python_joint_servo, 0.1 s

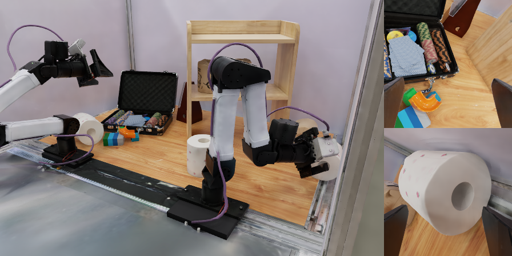R joints -45 92 12 71 -4 47, 281 -538 98, 74 -65 -18, -55 -42 -72, 80. L joints -5 11 36 -33 0 -27, 190 271 280, 99 -10 -14, -3 -89 46, 91. Camera -668 -616 553, 80 45 -38, 49 -87 0
right.servo_j([-0.783, 1.606, 0.203, 1.234, -0.064, 0.825])
right.gripper.move(0.080)
left.servo_j([-0.093, 0.193, 0.635, -0.580, -0.004, -0.474])
left.gripper.move(0.091)

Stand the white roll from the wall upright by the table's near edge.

right.servo_j([-0.784, 1.596, 0.212, 1.267, -0.074, 0.838])
